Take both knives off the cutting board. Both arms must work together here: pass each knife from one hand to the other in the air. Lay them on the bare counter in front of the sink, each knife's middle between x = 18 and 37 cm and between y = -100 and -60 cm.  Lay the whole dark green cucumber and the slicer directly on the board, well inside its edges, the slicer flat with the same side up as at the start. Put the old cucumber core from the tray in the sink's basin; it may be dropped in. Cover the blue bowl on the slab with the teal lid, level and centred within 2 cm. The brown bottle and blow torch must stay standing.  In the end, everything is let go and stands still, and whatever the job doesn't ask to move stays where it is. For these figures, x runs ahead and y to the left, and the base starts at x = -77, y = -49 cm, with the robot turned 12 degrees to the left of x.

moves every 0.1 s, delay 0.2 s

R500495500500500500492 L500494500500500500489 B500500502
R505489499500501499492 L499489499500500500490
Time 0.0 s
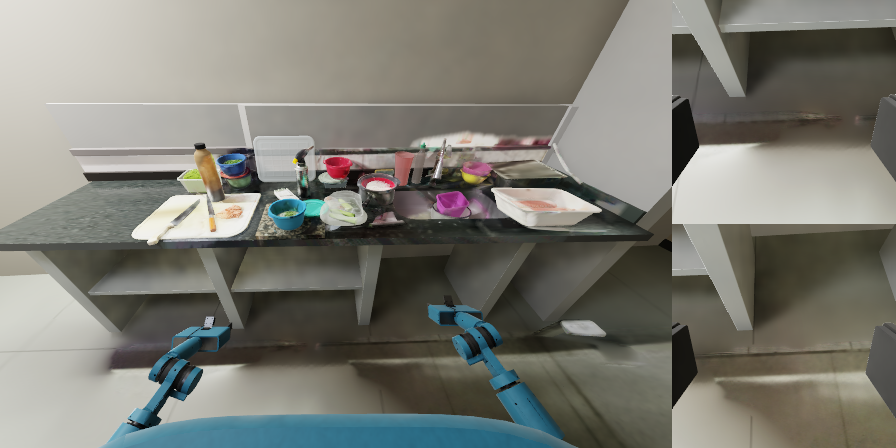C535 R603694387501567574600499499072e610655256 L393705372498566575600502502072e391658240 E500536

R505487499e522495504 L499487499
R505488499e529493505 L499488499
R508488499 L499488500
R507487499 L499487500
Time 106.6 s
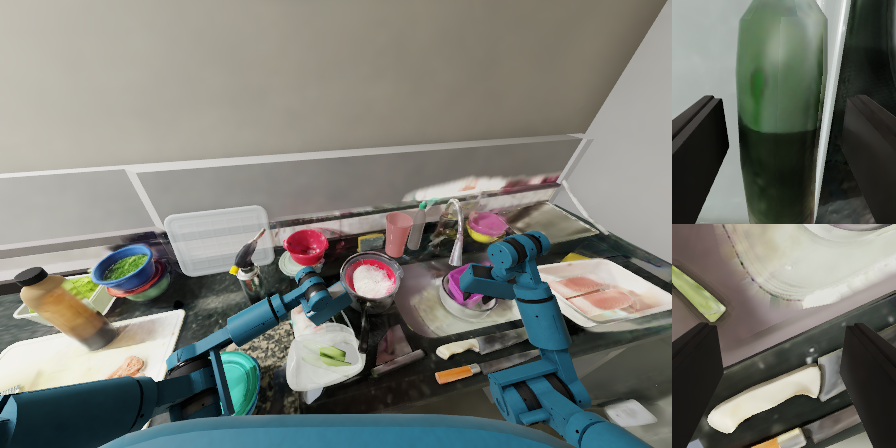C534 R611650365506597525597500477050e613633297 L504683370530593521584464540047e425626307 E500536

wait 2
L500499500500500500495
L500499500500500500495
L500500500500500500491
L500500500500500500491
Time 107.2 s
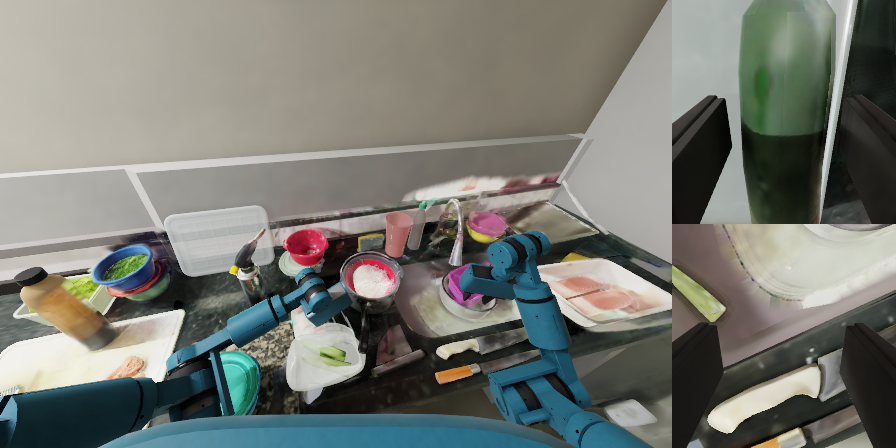C534 R611650365506597525597500477050e613633297 L504683370530593521584464540043e425627306 E500536

L500500500500500500491
L500500500500500500491
L500500500500500500491
L500499500500500500491
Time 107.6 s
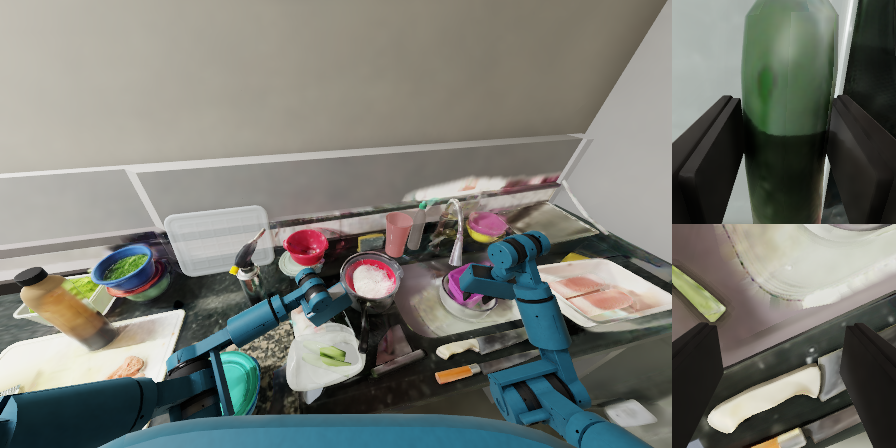C534 R611650365506597525597500477050e613633297 L504683370530593521584464540032e425627306 E500536

L500499500500500500495
L500500500500500500495
L500500500500500500495
L500500500500500500505
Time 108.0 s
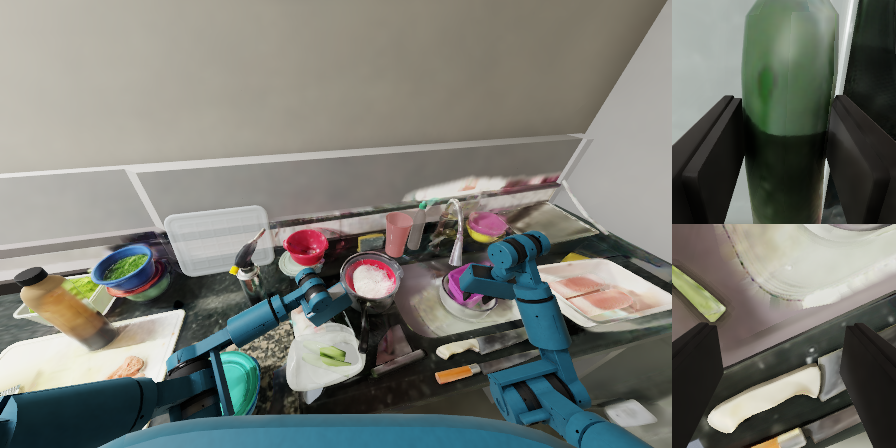C534 R611650365506597525597500477050e613633297 L504683370530593521584464540032e424626307 E500536

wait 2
L497489503e499497503
L489462509499498500500e495488512
L480432513e490478523
L474413513e487471528
L471410509e487468527
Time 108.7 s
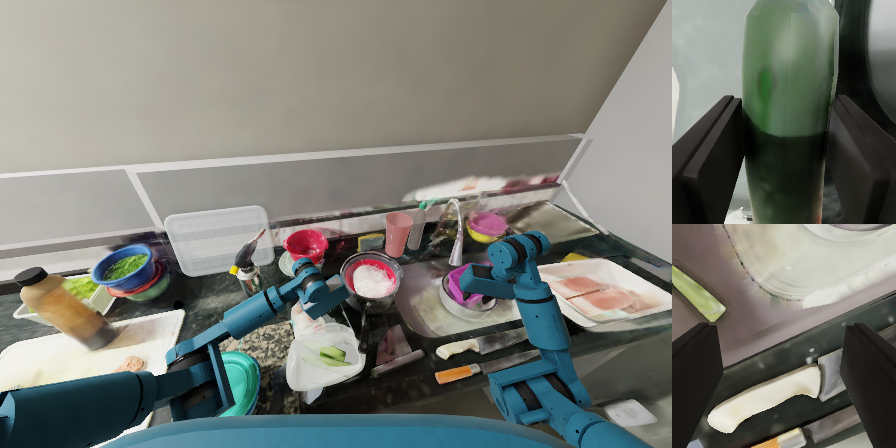C534 R611650365506597525597500477050e613633297 L500672372529594520584465541032e423623310 E500536

L473423504502501499500e488472522
L482451501e492482514
L493481501e497492505
L499497501
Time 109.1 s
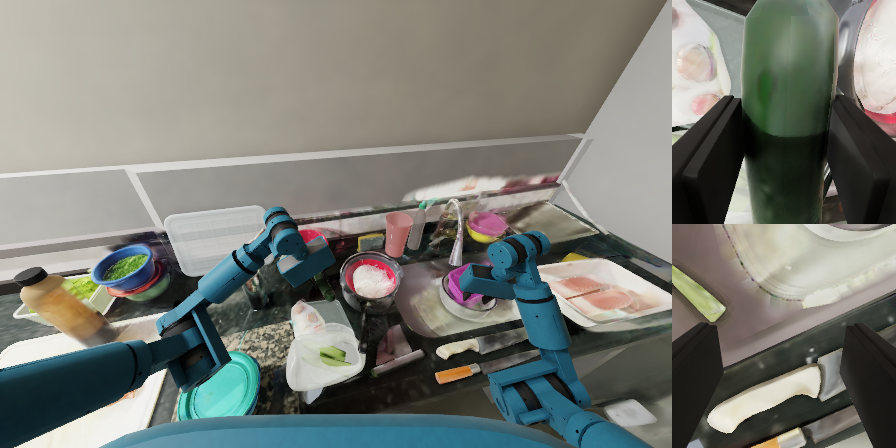C535 R611650365506597525597500477050e613633297 L489638374529593521584464540032e419612320 E500536

hold
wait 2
L494501495499501501500e495500501
L477504484497502503500e483503501
L457508471494502506500e468506501
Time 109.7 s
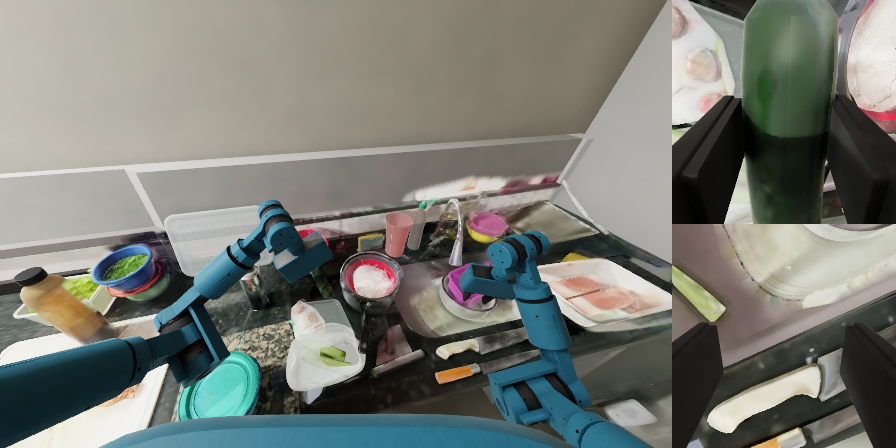C535 R611650365506597525597500477050e613633297 L487636374529593521584464540032e416610321 E500536

L440512460492503510500e456506500
L429511452492505512500e450506498
L425510450493506514500e449504496
L429507454494506514500e454502495
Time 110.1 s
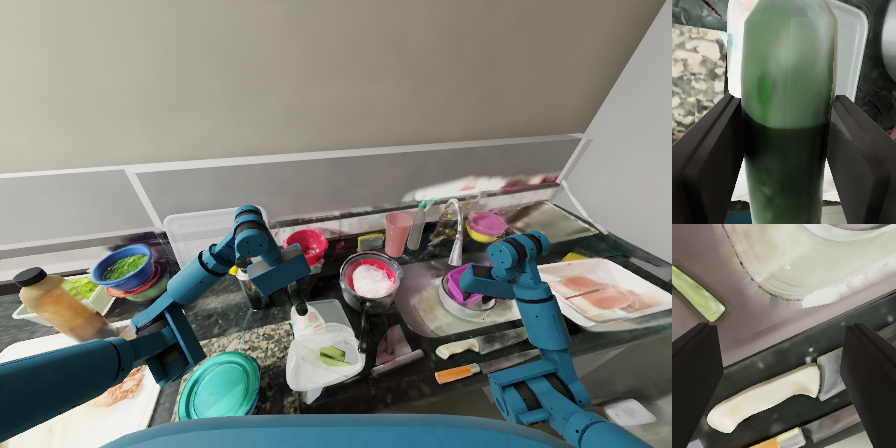C535 R611650365506597525597500477050e613633297 L466639359519598511590478539032e403612321 E500536

L441504464495506511500e463500494
L464502478497504507500e477500496
L486500492499501503500e492499499
L498500499
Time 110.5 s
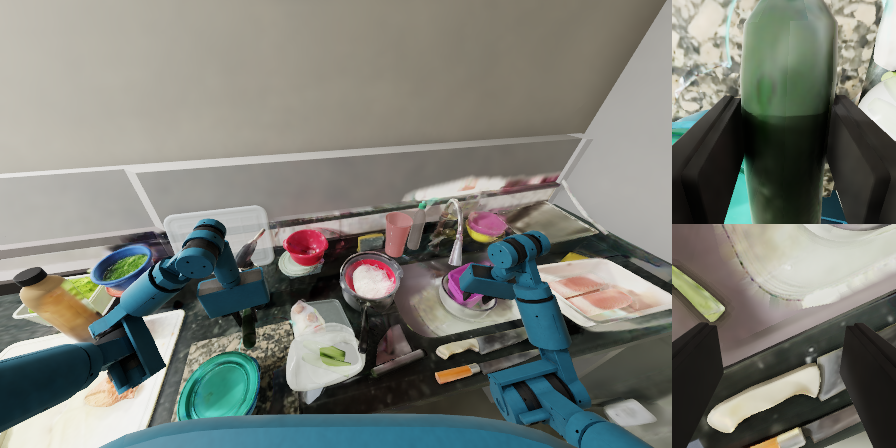C535 R611650365506597525597500477050e613633297 L439642341501600501595498532032e385614319 E500536

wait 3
L499500501e499500499
L496500503500499499500e497502498
L493500506499499497500e495504495
L489501510499500496500e493507493
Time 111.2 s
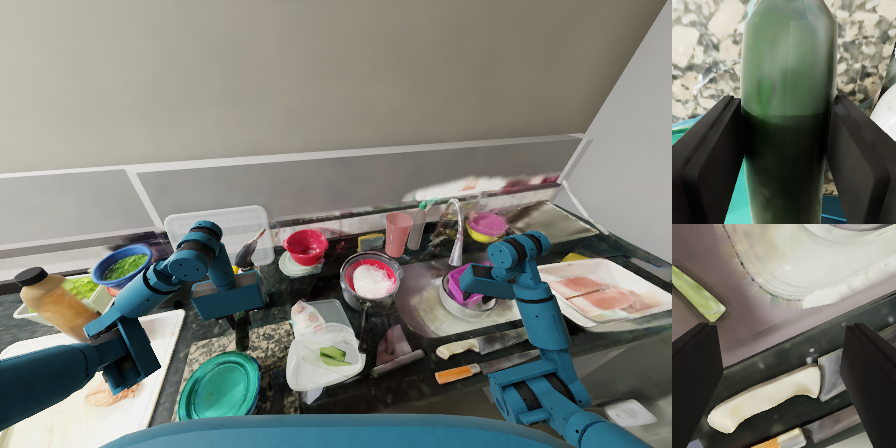C535 R611650365506597525597500477050e613633297 L437642340500600500595500531032e383614319 E500536

L484503512499499496500e491508491
L478504514499498495500e489510489
L473505515499498495500e488512486
L468507515499498494500e487512484
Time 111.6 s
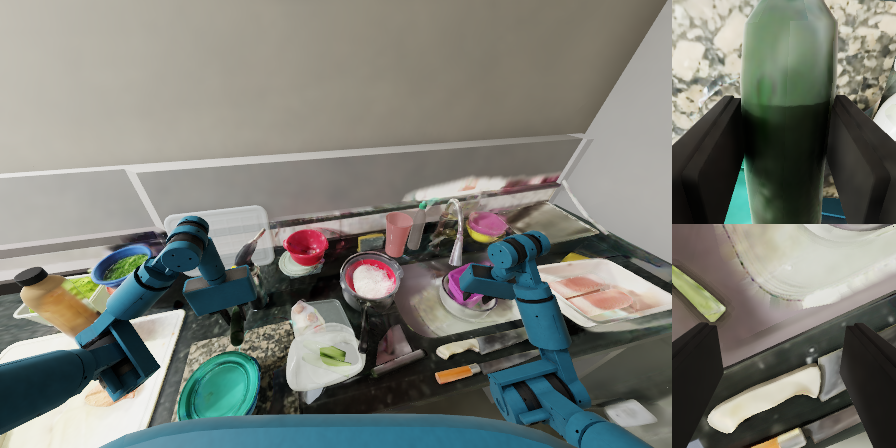C535 R611650365506597525597500477050e613633297 L431643345506600499595494532032e380617315 E500536

L462509514499497493500e486513482
L456511512499496494500e486514480
L451513509500497494500e486514478
L446515506501496494500e485514476
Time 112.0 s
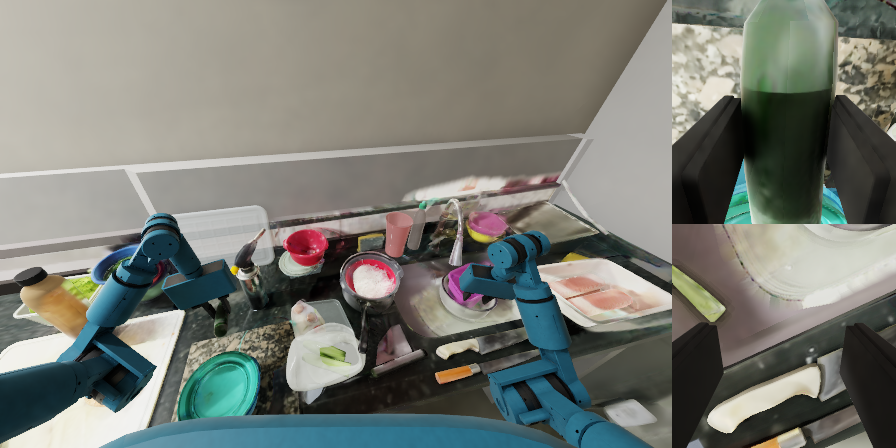C535 R611650365506597525597500477050e613633297 L416646351516599498593486534032e374623308 E500536

L442517501501496494500e485514474
L438517495501496494500e486513474
L435518489502495495500e487513473
L434520483502495496500e487512471
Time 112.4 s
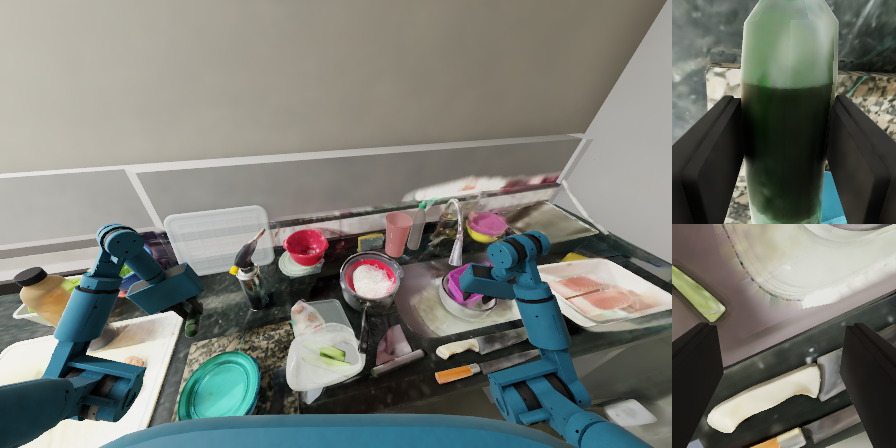C535 R611650365506597525597500477050e613633297 L392653353525597500590477537032e368629298 E500536

L435520476503496497500e488511471
L436519471503496497500e490510471
L439518467503495498500e491509473
L443516463504496499500e492508473
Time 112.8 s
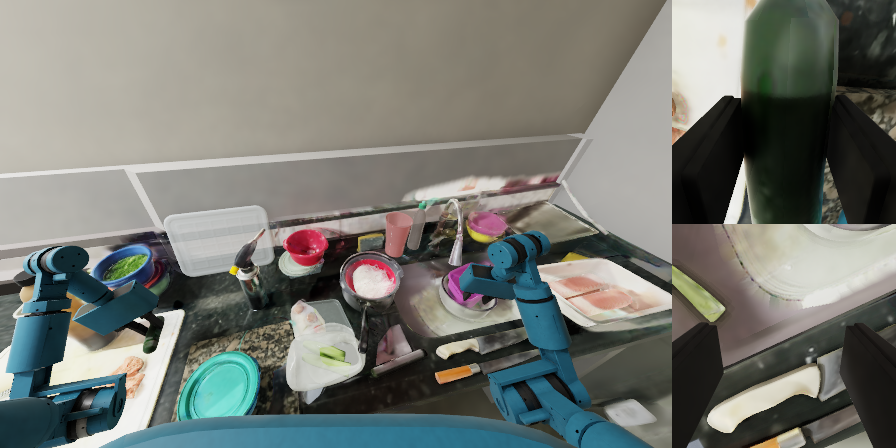C535 R611650365506597525597500477050e613633297 L363661345530595506586470541032e362634285 E500536

L447515460504496499500e492507474
L452514459503496500500e493506476
L457512459503497500500e495505479
L462510460504497500500e496504481
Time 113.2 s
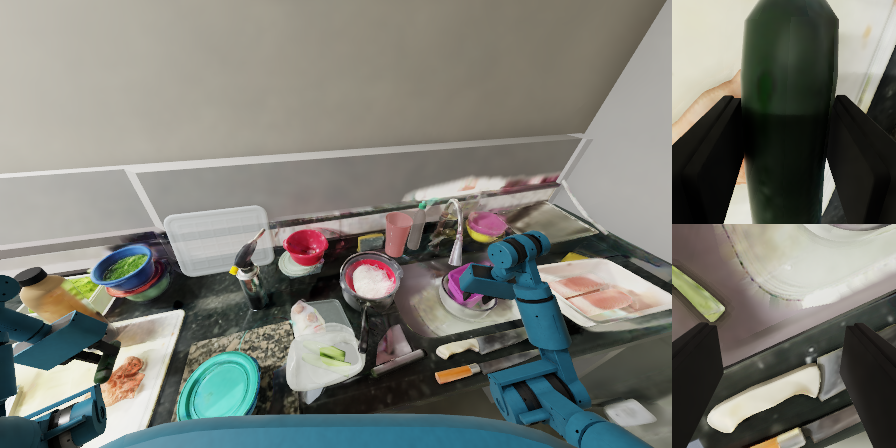C535 R611650365506597525597500477050e613633297 L339669329532594514584466543032e359638274 E500536

L468508463504497501500e497504482
L474507466503498501500e497503484
L479506471502498501500e497502487
L484504477502498501500e498501490
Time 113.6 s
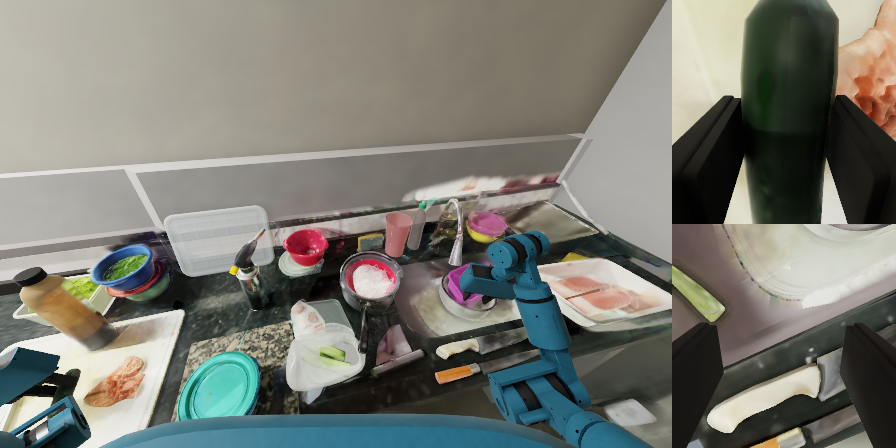C535 R611650365506597525597500477050e613633297 L323673313530593520583464543032e357639266 E500536

L489502483e499501493
L493501490e499500496
L497500497e500500498
L500500499
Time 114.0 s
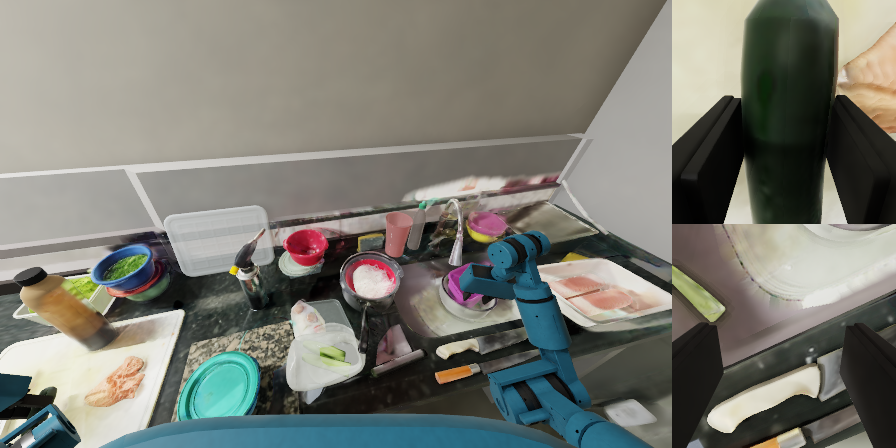C535 R611650365506597525597500477050e613633297 L317675304529593523582464544032e356640263 E500536

hold
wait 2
L499508500e506502504
L499523500e515504511
L501524501e517504513
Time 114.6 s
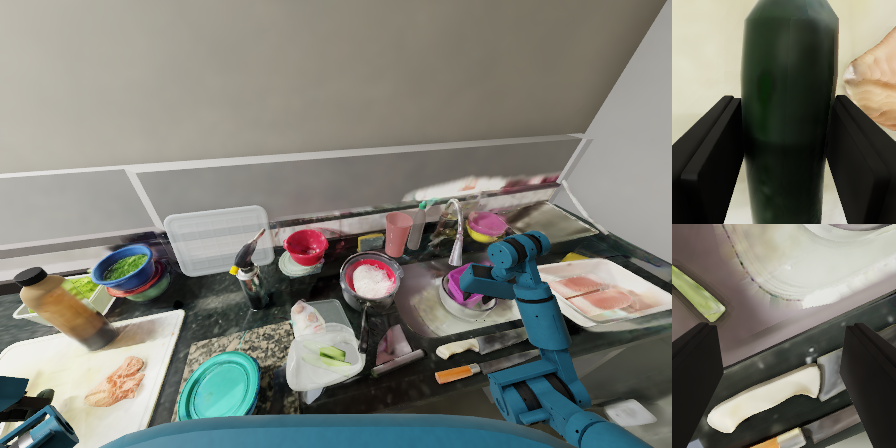C535 R611650365506597525597500477050e613633297 L316675303528593522582464544032e356640263 E500536

L503511501e509502507
L502502500
hold
hold
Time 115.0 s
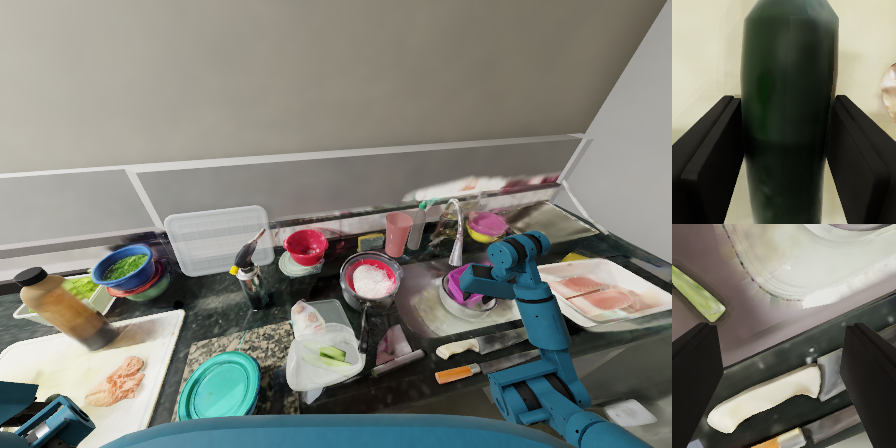C535 R611650365506597525597500477050e613633297 L317682303529593522582464544032e360641266 E500536

hold
L500500500500500501520
L500500500500500500520
L500500500500500500510
hold
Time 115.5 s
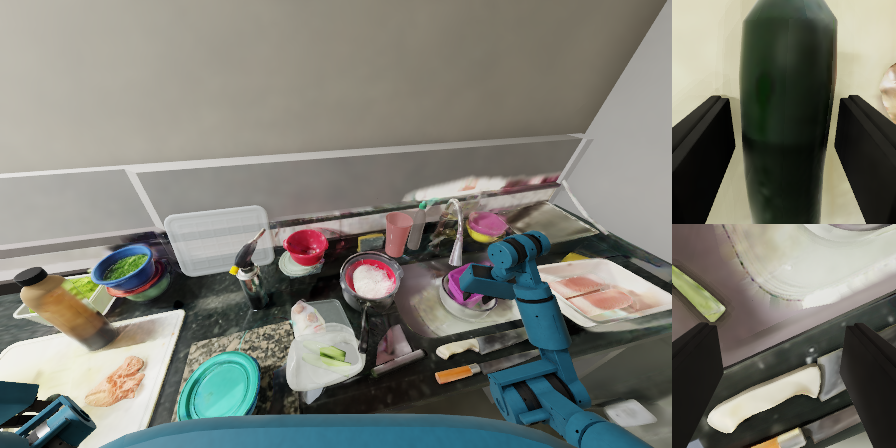C535 R611650365506597525597500477050e613633297 L317683303528593523582464544046e361641266 E500536

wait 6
L492481497502500503500e498494512
L482450489505500508500e494483533
L484447489505499508500e493480536
L493475497503499504500e496490517
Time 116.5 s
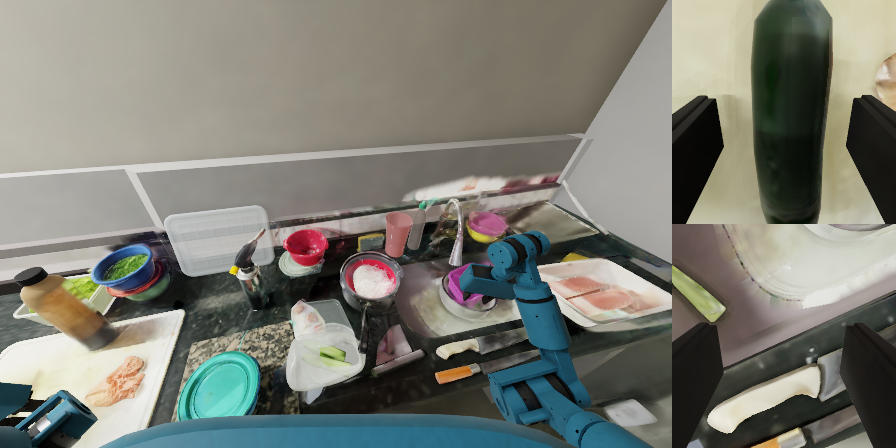C535 R611650365506597525597500477050e613633297 L314676301525594524584467543051e360640269 E500536

L499495501
hold
hold
hold
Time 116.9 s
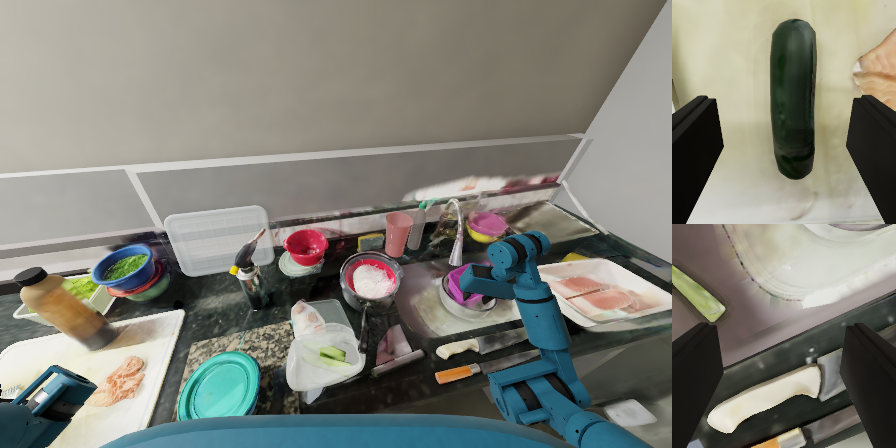C535 R611650365506597525597500477050e613633297 L311666299519594527585470543051e359635277 E500536

hold
hold
hold
hold
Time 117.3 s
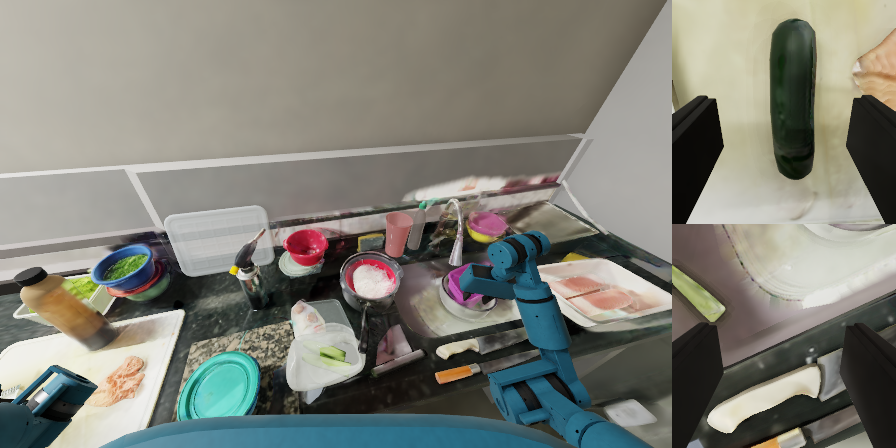C535 R611650365506597525597500477050e613633297 L311666299519594527585470543051e359635277 E500536

hold
hold
hold
hold
